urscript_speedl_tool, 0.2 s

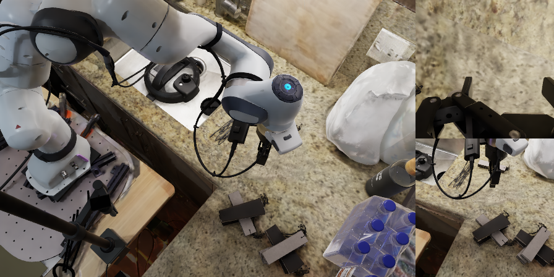R 170 938 387, 0 100 1, 31 -1 95, 79. Camera 1157, 0 91 41, 100 0 0

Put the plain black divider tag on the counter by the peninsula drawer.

speedl(in_tool([0.012, -0.261, -0.020, -0.01, -0.03, -0.67]), a=5)
rq_move(0)
